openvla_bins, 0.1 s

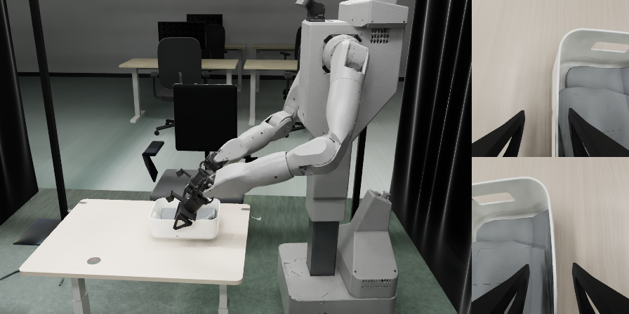R -223 187 1951, -62 77 16, 3 -18 98, 49. L -230 256 1754, -62 69 38, 1 -48 88, 50. Base. Camera 930, 0 -94 -34

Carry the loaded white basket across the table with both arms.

128 130 129 128 128 128 142 128 130 128 128 128 128 141 128 128 128
